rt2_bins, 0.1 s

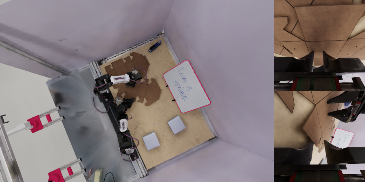R 221 106 29, 62 56 -55, 49 26 83, 41. L 267 236 18, 0 0 -100, 73 -68 0, 36. Camera 236 43 1490, 4 8 -100, 89 -45 0

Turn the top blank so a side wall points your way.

0 128 128 128 128 128 128 139 128 128 129 128 128 128 152
